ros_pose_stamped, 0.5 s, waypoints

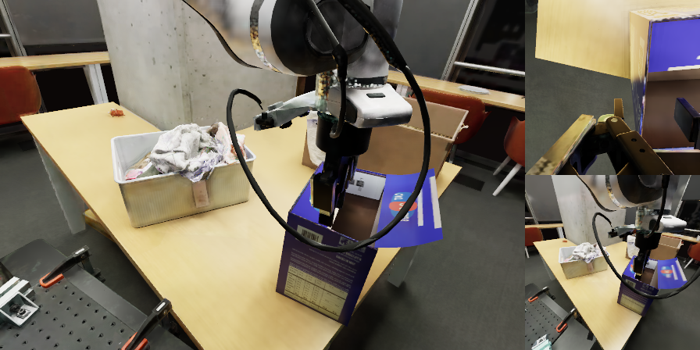R 546 -346 269, 0 -7 -100, 100 3 0, 52. Camera 170 -432 549, 74 44 -52, 54 -84 6
pose: {position: {x: 0.5464, y: -0.3463, z: 0.2690}, orientation: {x: 0.696, y: 0.717, z: -0.026, w: 0.025}}
gripper: {position: 0.0524}

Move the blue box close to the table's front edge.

pose: {position: {x: 0.5455, y: -0.3517, z: 0.2006}, orientation: {x: 0.696, y: 0.717, z: -0.023, w: 0.028}}
gripper: {position: 0.0481}
